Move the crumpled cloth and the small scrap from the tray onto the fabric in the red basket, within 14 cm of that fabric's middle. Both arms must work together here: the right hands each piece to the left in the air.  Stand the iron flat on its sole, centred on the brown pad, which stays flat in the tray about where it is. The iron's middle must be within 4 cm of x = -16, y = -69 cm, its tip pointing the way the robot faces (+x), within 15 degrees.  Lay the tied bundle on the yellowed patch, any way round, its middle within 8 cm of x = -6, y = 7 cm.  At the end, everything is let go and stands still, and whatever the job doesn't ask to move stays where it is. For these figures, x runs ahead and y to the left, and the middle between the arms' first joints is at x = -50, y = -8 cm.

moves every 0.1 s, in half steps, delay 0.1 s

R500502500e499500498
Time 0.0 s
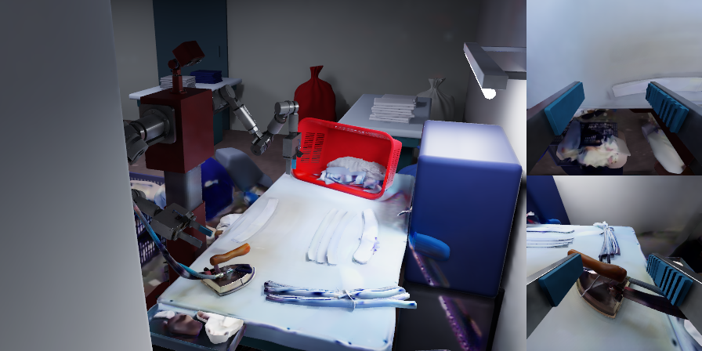C520 R453681595588536469468498405074e326646644 L533682770498600501463500407074e503651799

R495508498499498503500e494496489 L500500496
R488512496500496504500e488492479 L500500496
R483520495500496506500e483488470
R481526494501494508500e481484460
R476528494501492508500e478480451
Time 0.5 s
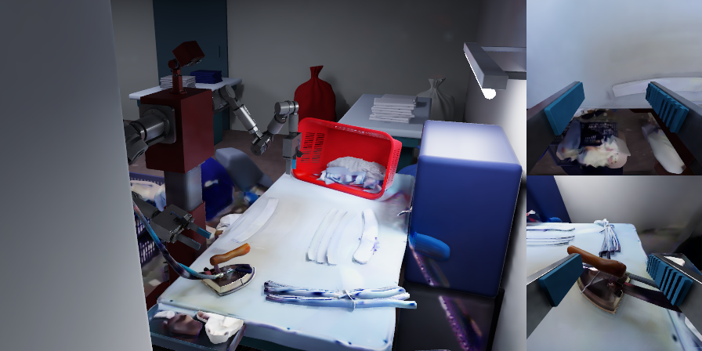C520 R451683594588539471469499405074e324644640 L533682770498600501463500407074e503651799

R473532491503492509500e475474443
R468536488502490512500e476470434
R463538486505488513500e476462430
R460540483504488516500e480456422
R456540480506490517500e484452416
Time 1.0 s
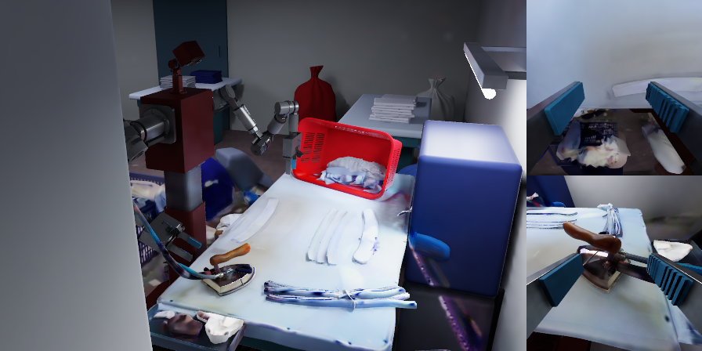C520 R443693592585548481477503403074e318636623 L533682770498600501463500407074e503651799

R453540477505486519500e490444414
R452538473506486521500e497440410
R452536469508488521500e507436408
R451532465508488523500e515432407
R452530462507488525500e525428406
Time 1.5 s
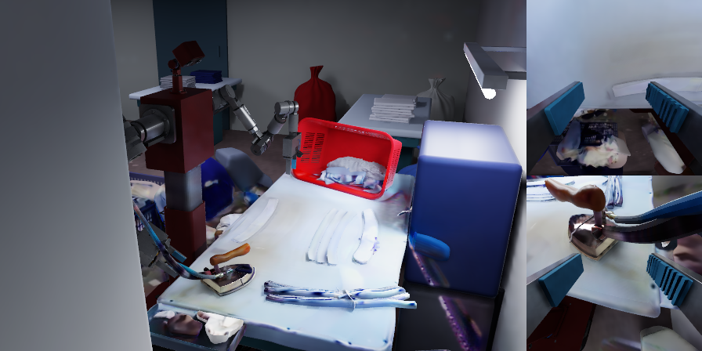C520 R431702586578562493484509402074e316623603 L533682770498600501463500407074e503651799

R455526459506488528500e536428408
R456522456508492527500e546426411
R460518455508492527500e556432420
R468514452507494530500e567432422
R474510452505494530500e574438430
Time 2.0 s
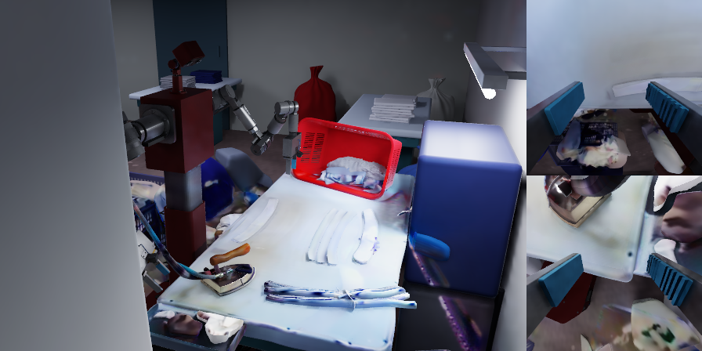C520 R418710574558581506488515402074e329602577 L533682770498600501463500407074e503651799

R481506454503492531500e580446439
R487504454500494530500e586448445
R494502455498494529500e593452451
R502502459497496527500e597458458
R510500462496496525500e598464466
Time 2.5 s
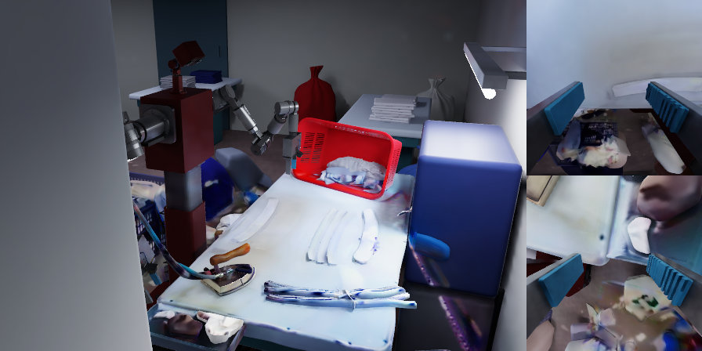C520 R414711562533594509485515402074e351587561 L533682770498600501463500407074e503651799

R514500469498500524500e597470475
R516502475496498523500e596476482
R525498476494498519500e594478489
R529498481494498517500e587484494
R529500485493498515500e578490497
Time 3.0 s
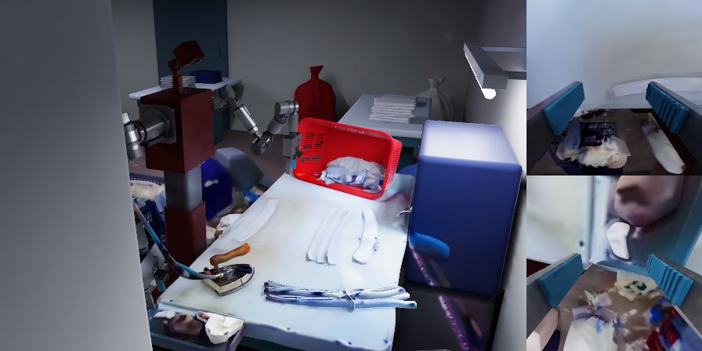C520 R417711555515599507482509402074e374580555 L533682770498600501463500407074e503651799

R526500490494498513500e570494500
R525500493496500512500e561496503
R524502495495500510500e553498504
R519502499496498506500e542498504
R515502499497498503500e529498504
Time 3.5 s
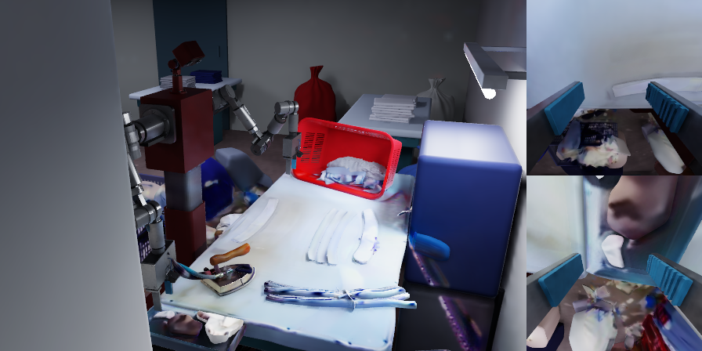C520 R423712552502600502478502402074e391578555 L533682770498600501463500407074e503651799

R510500498e518500502
R506500500e509500501
hold
hold
hold
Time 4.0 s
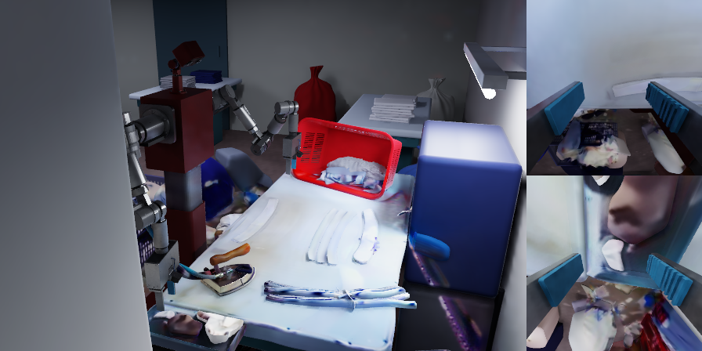C520 R425712552501600501479501402074e395578556 L533682770498600501463500407074e503651799

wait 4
R500502500501498502473
R499506503501498502473
R501506502500500500491
R501506502
R501508502
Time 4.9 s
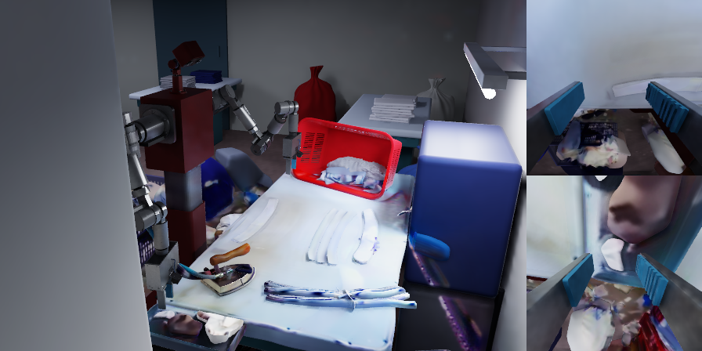C520 R425713552500600501480501402049e396579556 L533682770498600501463500407074e503651799

R501508502
R499506503
R501506502
R501508502500498500500
R501506502
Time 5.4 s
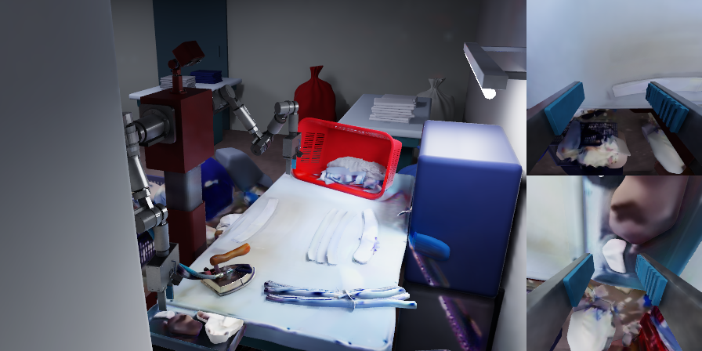C520 R425714553500600501480501402048e397580556 L533682770498600501463500407074e503651799

R500506500
R500508500
R499508503
R498508501
R500506500
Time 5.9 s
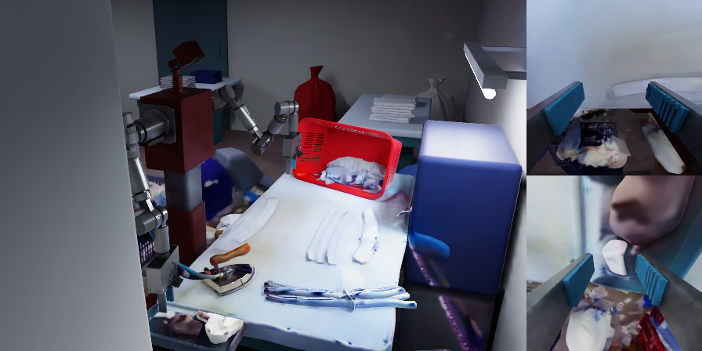C520 R425716553500600501481501402048e398581556 L533682770498600501463500407074e503651799

R500506500
R500508500
R501508502
R500508500
R500506500
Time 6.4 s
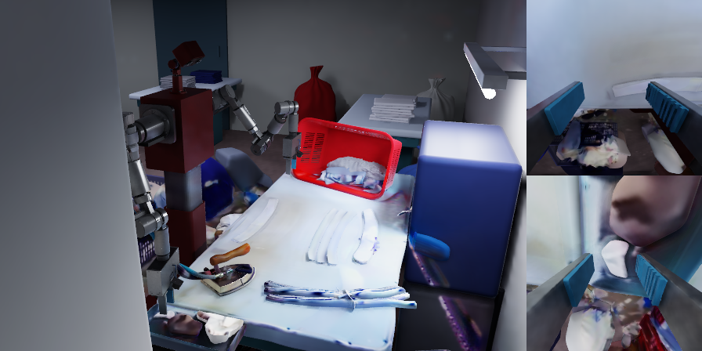C520 R425718553500600501481501402048e399582555 L533682770498600501463500407074e503651799

R498506501
R500508500
R500508500
R500508500
R500506500
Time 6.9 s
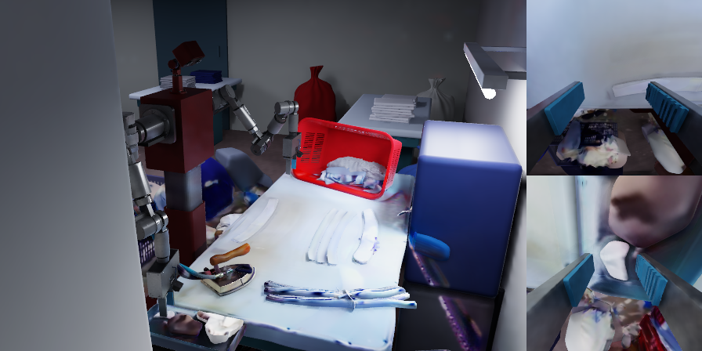C520 R425720553500600501481501402048e400584555 L533682770498600501463500407074e503651799

R498506501
R501508502
R500508500
R500506500
R500506500
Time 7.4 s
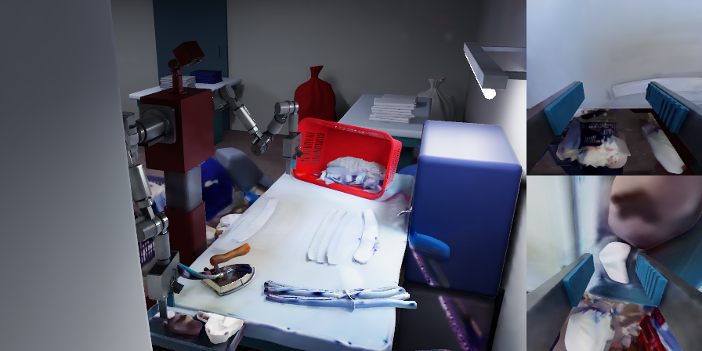C520 R425722553500600501481501402048e401585555 L533682770498600501463500407074e503651799

R500508500
R500508500
R498508501
R499508503
R501506502
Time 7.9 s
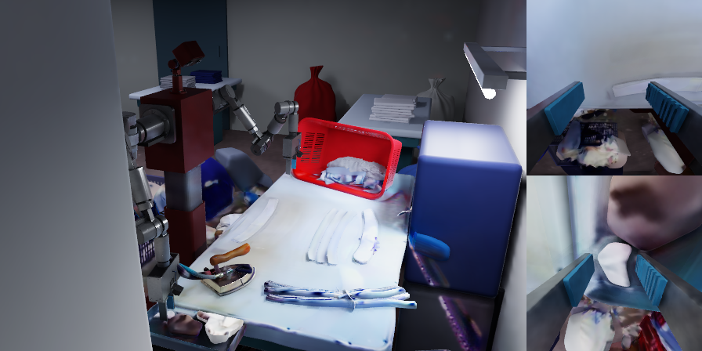C520 R425724553500600501481501402048e401587555 L533682770498600501463500407074e503651799

R500506500
R500506500
hold
R500504500
hold
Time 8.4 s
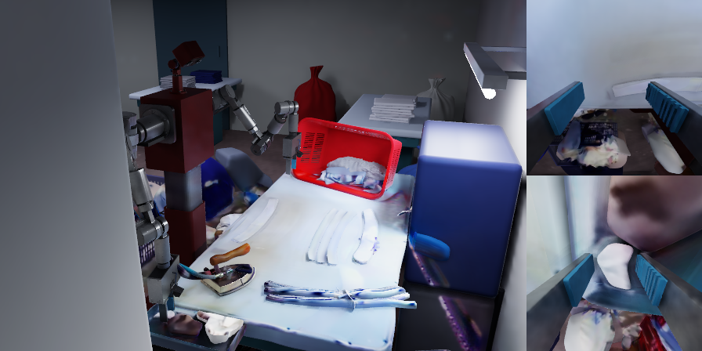C520 R425725553500600501481501402048e402588555 L533682770498600501463500407074e503651799

hold
hold
hold
R500500500500500500481
R500500500501500502481
R500500500500500500493
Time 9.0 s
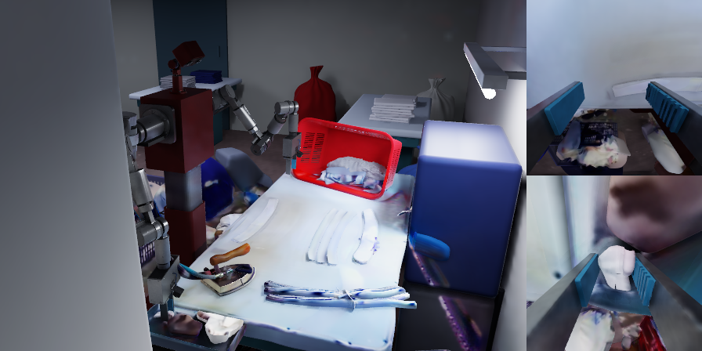C520 R425725553500600501481501402035e402588555 L533682770498600501463500407074e503651799

hold
hold
hold
R502452499500500500507
R502404499
R507390495
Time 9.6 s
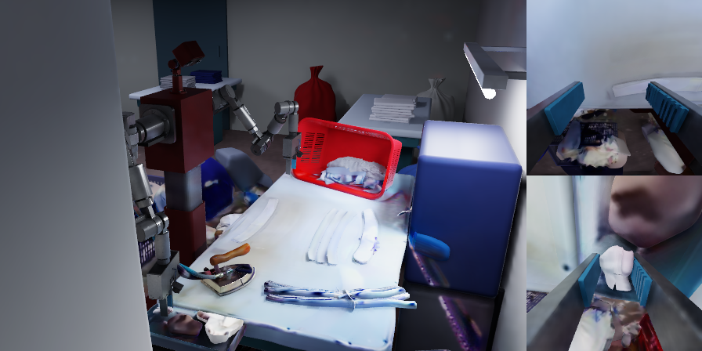C520 R425718553499600501481501402033e400584555 L533682770498600501463500407074e503651799

R504390499
R506438498
R504486499
hold
hold
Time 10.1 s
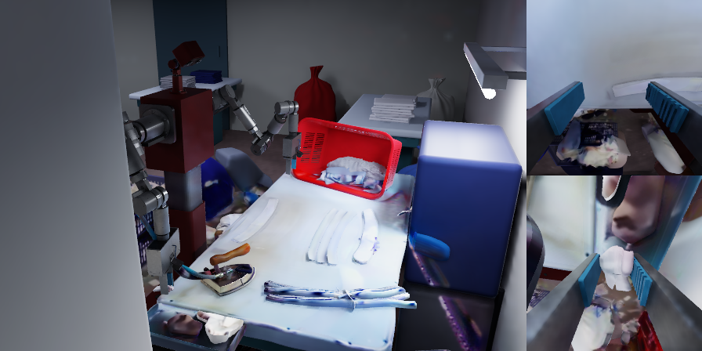C520 R427701553501600500481500402033e391571558 L533682770498600501463500407074e503651799

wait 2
R512496498e511498502
R545484494497504499500e532492505
R587470498495510498500e555490512
R629456514496514495500e578488520
R661448545500516494500e597488532
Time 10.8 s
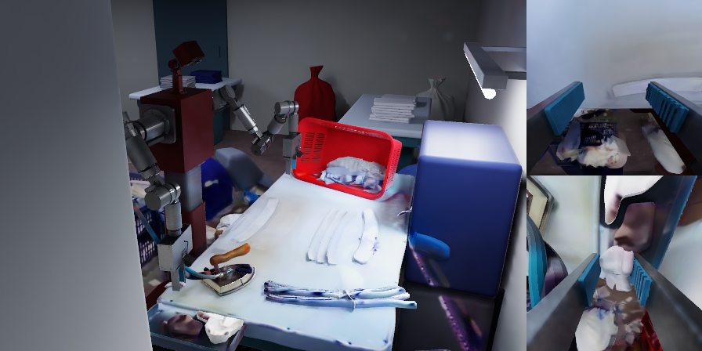C520 R440697553502600498475499403033e399570561 L533682770498600501463500407074e503651799

R681444587504518492500e610494543
R688444635512518493500e616500553
R680444681521518494500e616510566
R656444720529518498500e608516573
R621444743533516503500e597522579
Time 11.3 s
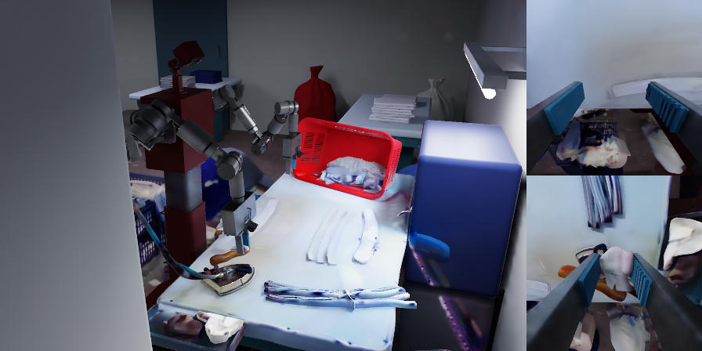C520 R488681587508599509456511411033e428570574 L533682770498600501463500407074e503651799

R587444747535514508500e585524580
R552446733536512512500e568526575
R525450700533508514500e551522564
R510458648526506512500e535518549
R501476585514504508500e519510527
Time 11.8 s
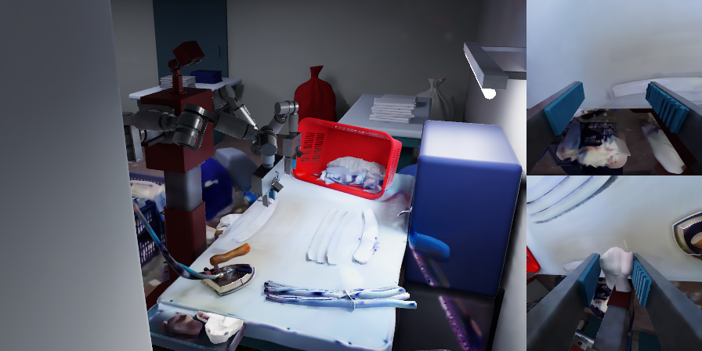C520 R505666646502592538443533424033e447575592 L533682770498600501463500407074e503651799

R499492532e506504511
R500500504
hold
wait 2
L500502494e499502498
L500508477495500498500e496506495
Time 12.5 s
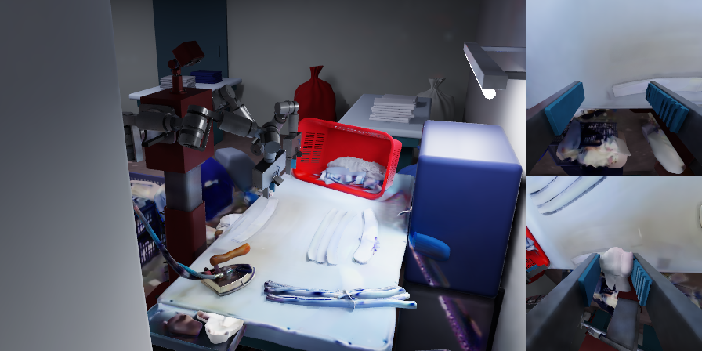C520 R506664654500590543442535427033e449576596 L533682770498600501463500407074e503652799

L501516451486500497500e489512493
L499524428482500496500e485518488
L494528408477500496500e482522485
L488526392471502496500e477524483
L482522375467500497500e472526481
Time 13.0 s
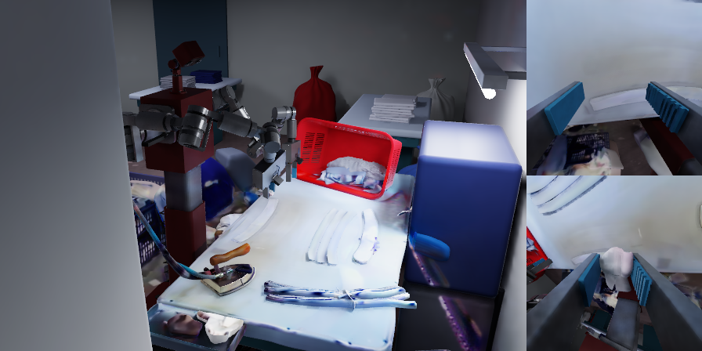C520 R506664654500590543442535427033e449576596 L533688752502599484463486408074e499656796

L473516363463498499500e468528478
L465506357460500500500e464530477
L457496354456498503500e461530476
L452482352455496504500e459528477
L446468358453496507500e458526477
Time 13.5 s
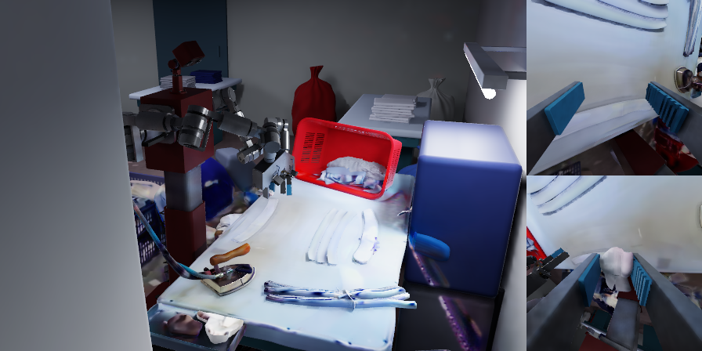C520 R506664654500590543442535427033e449576596 L524690713502586449464453419074e490663791

L443454368452496509500e458524477
L443444380455496510500e458522479
L446436394455496512500e460520478
L450430410458494513500e461516482
L456432427464494513500e464514483
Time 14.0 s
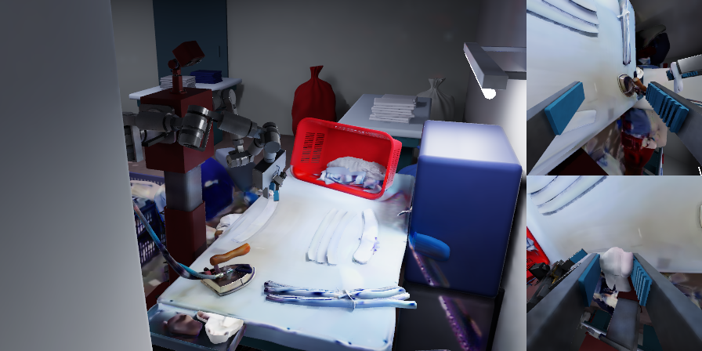C520 R506664654500590543442535427033e449576596 L509675679499556417473420446074e479670785

L464438443468496512500e468510484
L471446457474496510500e475508490
L481458471481498507500e482506492
L490476484489500504500e490502495
L496492495e496502500
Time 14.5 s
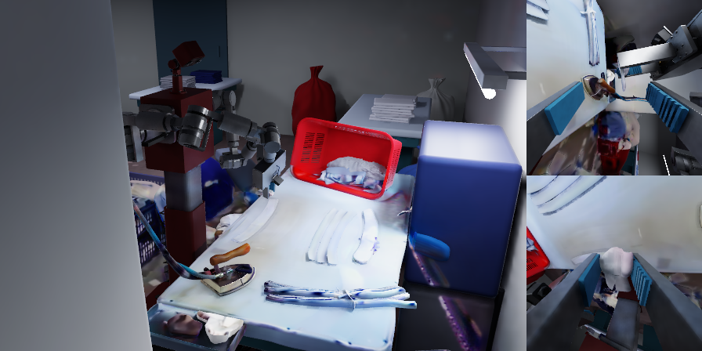C520 R506664654500590543442535427033e449576596 L501661667498534406482407467074e472672782

hold
hold
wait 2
L501506474e497496480
L498516426e495488446
L496514419e496486442
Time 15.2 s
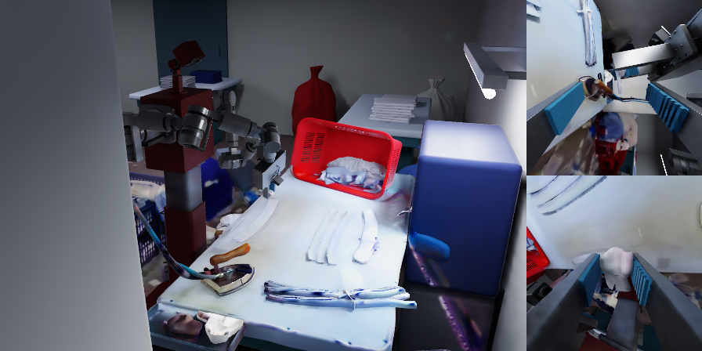C520 R506664654500590543442535427033e449576596 L501662662498532405483407468074e471672779

L496504461e499492473
L500500494
hold
hold
hold
L500498500500500500460
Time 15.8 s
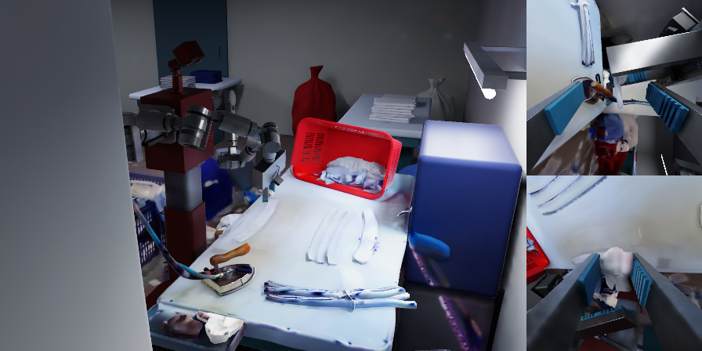C520 R506664654500590543442535427033e449576596 L500663654497533405483407468074e471670773

L500500500500500500460
L500500500500500500460
L500500500500500500462
L500500500502500499480
L500500500500500500491
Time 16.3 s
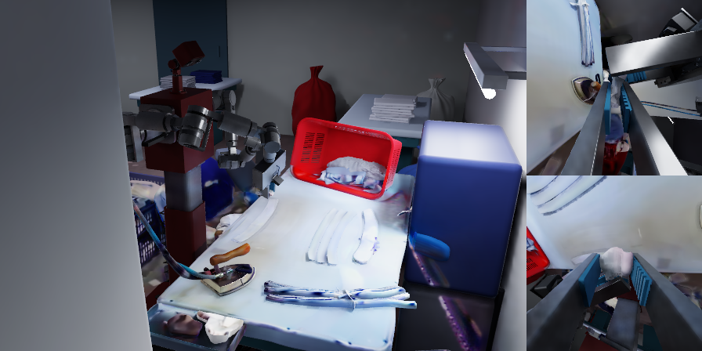C520 R506664654500591543442535427033e449576596 L500663654497533406483407468009e471670773

L500500500500500500491
L500500500500500500491
hold
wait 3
R500498500500500500522
R500500500500500500522
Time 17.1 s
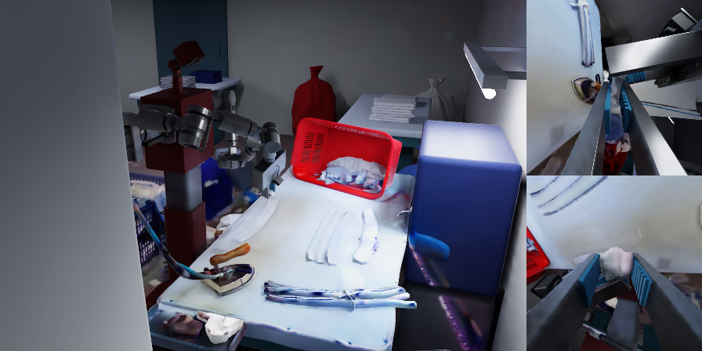C520 R506664654500590543442535427040e449576596 L500663654497533405483407468009e471670773

R500500500500500500506
hold
hold
hold
R500472489
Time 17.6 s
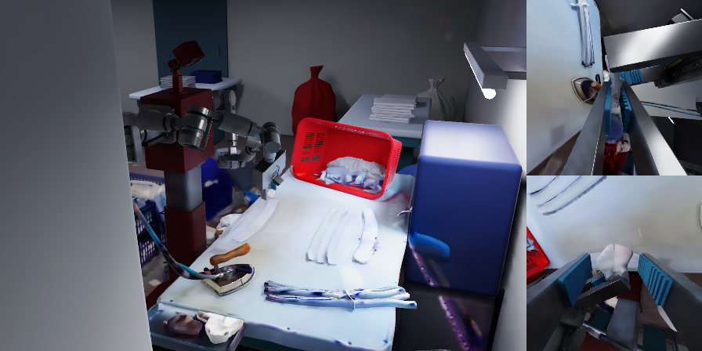C520 R506664654500590543442535427054e449576596 L500663654497533405483407468009e471670773

R500446477
R502440471500500500520
R500444472500500500520
R501452478500500500505
R501460480
